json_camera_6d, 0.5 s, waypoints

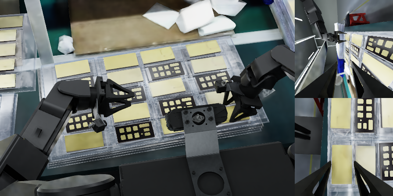R 233 36 1424, -43 63 65, -20 -77 61, 58. L -51 3 1332, 95 4 30, -25 64 72, 36. Camera 1170, 0 -62 -78
{"right": {"position": [0.233, 0.036, 1.424], "rotation": [-0.880, -0.127, -0.457, -0.205, -0.768, 0.607], "gripper": 0.058}, "left": {"position": [-0.051, 0.003, 1.332], "rotation": [0.161, 0.766, -0.622, -0.254, 0.641, 0.724], "gripper": 0.036}}

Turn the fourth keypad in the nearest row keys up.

{"right": {"position": [0.244, 0.039, 1.429], "rotation": [-0.909, -0.075, -0.409, -0.211, -0.765, 0.608], "gripper": 0.060}, "left": {"position": [-0.050, 0.004, 1.333], "rotation": [0.160, 0.766, -0.622, -0.254, 0.641, 0.724], "gripper": 0.036}}
